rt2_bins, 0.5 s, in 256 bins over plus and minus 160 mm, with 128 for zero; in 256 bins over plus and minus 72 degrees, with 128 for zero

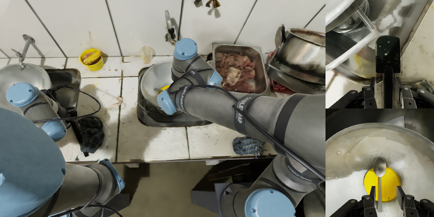R 523 -100 200, 13 -4 -99, -95 27 -14, 43. L 362 422 178, 12 8 -99, 53 -85 0, 39. Camera 68 2 901, 44 -3 -90, -3 -100 1

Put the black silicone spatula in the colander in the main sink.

0 75 56 179 124 129 159 150 129 129 122 128 128 128 145
